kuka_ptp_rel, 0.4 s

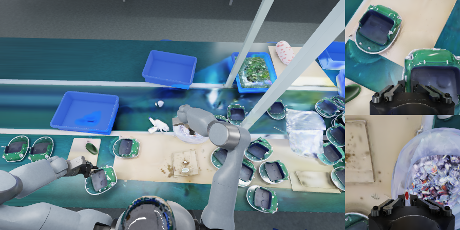R joints -124 -80 57 78 57 -30 -49, 540 -198 99, 1 -26 -97, 100 9 -1, 11. L joints 78 51 7 -120 -69 -12 24, 286 380 130, 16 -28 -95, -90 -43 -3, 14. Camera 77 -50 1233, 47 0 -88, 2 -100 1

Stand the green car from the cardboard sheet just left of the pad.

R: PTP_REL {A1 2.90, A2 0.26, A3 -0.02, A4 0.79, A5 -0.13, A6 0.39, A7 -2.20}
R: GRIP(0.0)
L: PTP_REL {A1 -3.45, A2 2.95, A3 1.11, A4 -0.60, A5 -1.76, A6 -0.62, A7 3.41}
L: GRIP(0.0)
